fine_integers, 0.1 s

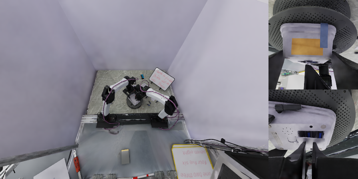R 199 -41 127, 16 13 -98, -74 -63 -21, 12. L 250 13 118, -15 -11 -98, 65 -76 -1, 85. Camera -160 12 972, 50 -3 -87, 1 -100 3
19859,-4052,12659,-26788,12363,-1317,1158,25032,1324,11828,28829,10669,-2790,8497

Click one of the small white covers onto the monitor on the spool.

19781,-4847,10317,-27410,12734,-1425,1143,25229,2587,9122,29523,11148,-2657,4382
